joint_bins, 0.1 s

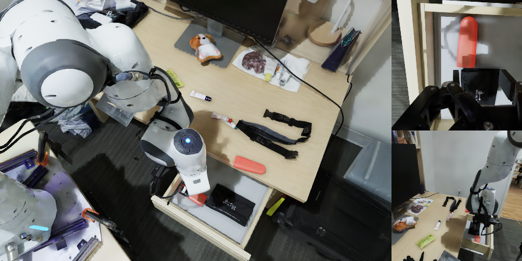R joints -7 45 -10 -129 55 173 3, 421 -214 -48, 2 -3 -100, 94 34 1, 54. Camera 231 -433 931, 30 34 -89, 74 -67 0

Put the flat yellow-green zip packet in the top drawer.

138 118 119 122 120 124 136 158
